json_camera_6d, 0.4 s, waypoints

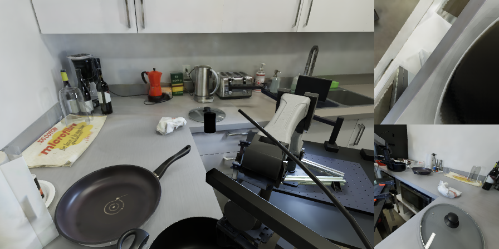R 98 283 510, -10 93 36, -69 20 -70, 49. Camera 543, 0 -89 -45
{"arm": {"position": [0.098, 0.283, 0.510], "rotation": [0.716, 0.317, -0.622, -0.692, 0.196, -0.695], "gripper": 0.049}}

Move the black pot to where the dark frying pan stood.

{"arm": {"position": [0.099, 0.282, 0.511], "rotation": [0.715, 0.318, -0.622, -0.692, 0.197, -0.694], "gripper": 0.049}}
